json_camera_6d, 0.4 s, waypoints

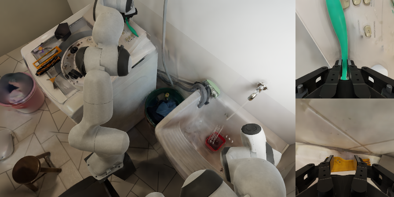R 548 351 885, 45 71 54, -65 67 -35, 42. L -139 -510 1181, -8 24 97, -94 32 -16, 9. Camera 1300, 0 -46 -89
{"right": {"position": [0.548, 0.351, 0.885], "rotation": [0.617, 0.194, -0.763, -0.648, 0.674, -0.353], "gripper": 0.042}, "left": {"position": [-0.139, -0.510, 1.181], "rotation": [0.342, 0.919, -0.194, -0.936, 0.316, -0.155], "gripper": 0.009}}

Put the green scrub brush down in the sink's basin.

{"right": {"position": [0.549, 0.361, 0.900], "rotation": [0.640, 0.183, -0.746, -0.622, 0.693, -0.364], "gripper": 0.042}, "left": {"position": [-0.142, -0.507, 1.187], "rotation": [0.342, 0.917, -0.204, -0.936, 0.313, -0.159], "gripper": 0.000}}
